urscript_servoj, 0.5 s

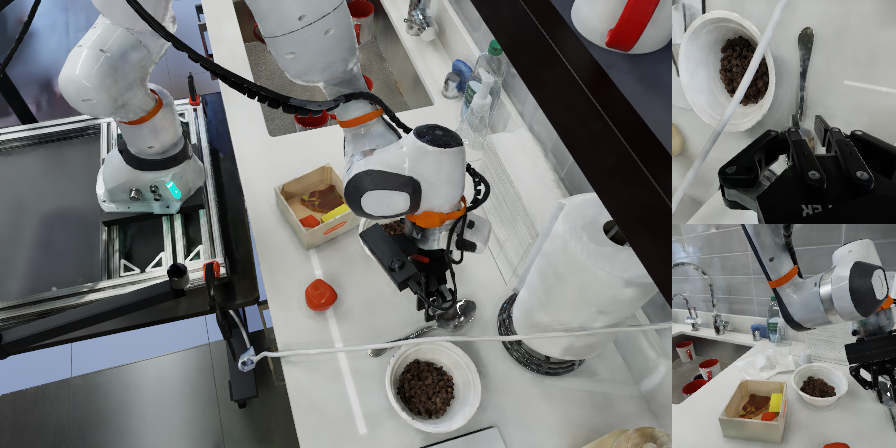R joints -30 27 -14 -124 -30 160 -24, 427 -436 54, -4 -36 -93, -17 92 -34, 26. Camera 181 -791 942, 12 53 -84, 97 -22 0
servoj([-0.5161, 0.4719, -0.2444, -2.1655, -0.5301, 2.7975, -0.4264])
rq_move(180)

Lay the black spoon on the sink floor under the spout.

servoj([-0.5280, 0.5771, -0.2481, -2.1042, -0.5267, 2.8445, -0.4159])
rq_move(181)
